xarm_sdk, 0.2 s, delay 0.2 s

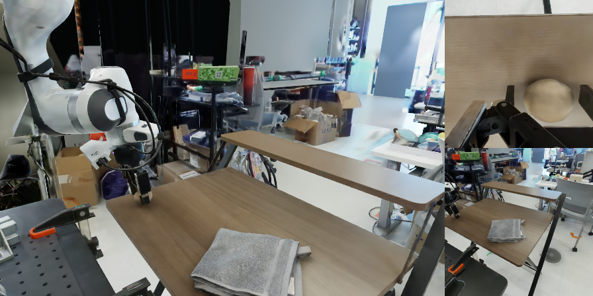R 509 292 20, 13 0 -99, 1 100 0, 72. Camera 266 -420 384, 56 77 -30, 81 -59 0
arm.set_servo_cartesian([509.5, 292.4, 20.1, -179.9, 7.7, 179.6])
arm.set_gripper_position(688)

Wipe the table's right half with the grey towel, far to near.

arm.set_servo_cartesian([508.2, 291.9, 22.7, -179.7, 7.3, 179.8])
arm.set_gripper_position(687)
